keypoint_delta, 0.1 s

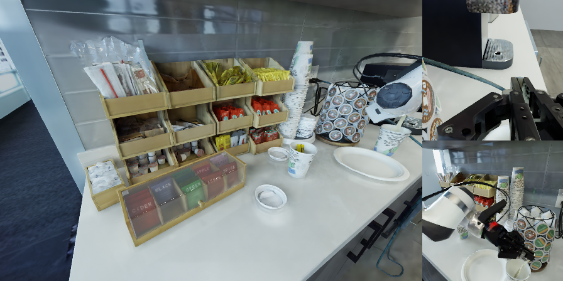R 763 212 638, 80 27 53, 55 -2 -83, 9. Camera 418, -1 47 88, 100 2 0

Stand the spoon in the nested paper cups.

R497537499504496494494497509
